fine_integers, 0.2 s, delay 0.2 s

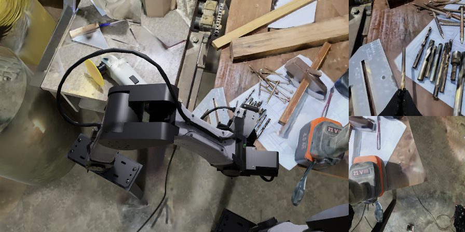R 273 -394 302, 44 2 -90, -1 -100 -2, 94. L 263 -50 56, 82 20 -54, 18 -98 -9, 3. Camera -70 -31 801, 33 17 -93, 46 -89 0
27309,-39435,30214,-30408,219,-7095,9400,26299,-4963,5554,-26133,-1739,-14097,323

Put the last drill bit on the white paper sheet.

27294,-39415,30230,-30402,217,-7096,9400,22806,-11874,8164,-27395,614,-15579,0
